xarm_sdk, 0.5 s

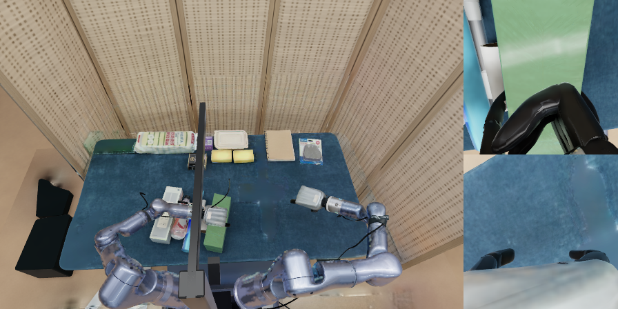R 346 -371 164, 0 0 -100, 43 90 0, 69, tips -11 87 129, -20 144 144, -26 78 89, -36 77 70, -51 83 61. L 320 5 63, -9 2 -100, -19 -98 -1, 79, tips 26 77 130, 41 143 140, 37 73 85, 46 78 65, 62 74 56. Camera -146 -46 1272, 57 -1 -82, -2 -100 0
right.set_servo_cartesian([346.4, -370.6, 164.0, -179.9, -0.2, 154.3])
right.set_gripper_position(606)
right.move_thumb(-11.3, 86.6, 129.4)
right.move_index(-19.9, 144.1, 143.8)
right.move_middle(-25.6, 77.8, 89.3)
right.move_ring(-36.0, 77.0, 69.7)
right.move_little(-51.2, 83.4, 60.5)
left.set_servo_cartesian([320.1, 5.3, 62.9, -179.6, 5.2, -10.7])
left.set_gripper_position(695)
left.move_thumb(25.9, 77.1, 130.0)
left.move_index(40.6, 143.4, 140.5)
left.move_middle(36.6, 73.4, 85.3)
left.move_ring(45.9, 77.8, 64.5)
left.move_little(62.0, 74.2, 55.7)

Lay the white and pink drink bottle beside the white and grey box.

right.set_gripper_position(665)
right.move_thumb(-11.2, 87.0, 129.1)
right.move_index(-20.0, 143.5, 143.8)
left.set_servo_cartesian([319.2, 2.4, 62.4, -179.9, 5.1, -10.8])
left.set_gripper_position(850)
left.move_thumb(26.7, 73.1, 132.6)
left.move_index(39.9, 147.6, 139.9)
